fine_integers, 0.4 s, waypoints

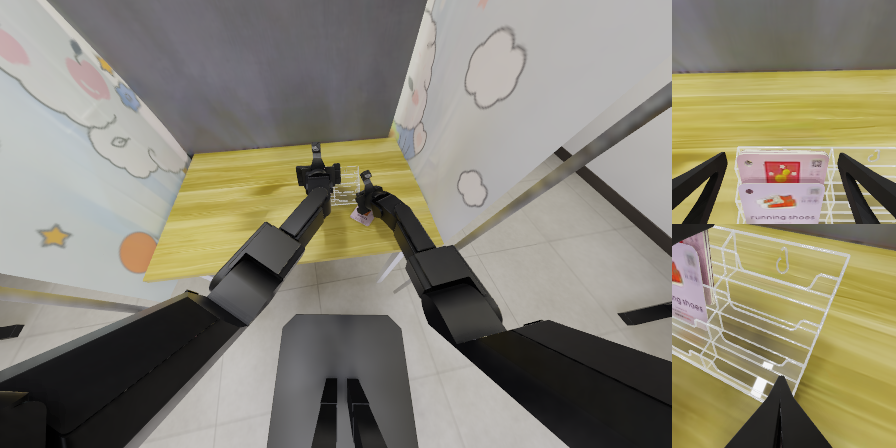R 669 -53 34, 71 43 -56, 52 -86 0, 0. L 721 92 114, 88 10 -46, 10 -99 0, 96. Base. Camera 217 23 596, 50 1 -86, 1 -100 -1
66926,-5252,3417,-24801,-6890,-13135,0,72111,9215,11377,-26292,-1343,-16038,9620,0,0,0

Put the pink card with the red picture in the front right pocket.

66508,-5531,2637,-24951,-6901,-12886,0,72196,9107,11505,-26261,-1281,-16165,8673,-28,3,5
